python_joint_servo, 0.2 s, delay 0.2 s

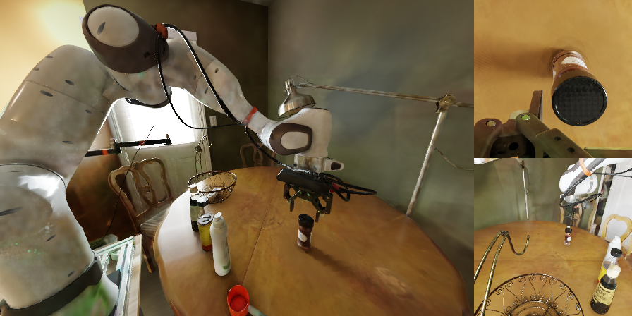R joints 16 32 -38 -103 24 127 -46, 613 -188 139, -3 0 -100, -23 97 1, 79. Camera 221 -398 466, 52 81 -27, 83 -55 -6
arm.servo_j([0.286, 0.562, -0.659, -1.801, 0.426, 2.208, -0.804])
arm.gripper.move(0.079)

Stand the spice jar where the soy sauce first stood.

arm.servo_j([0.252, 0.600, -0.621, -1.809, 0.465, 2.283, -0.842])
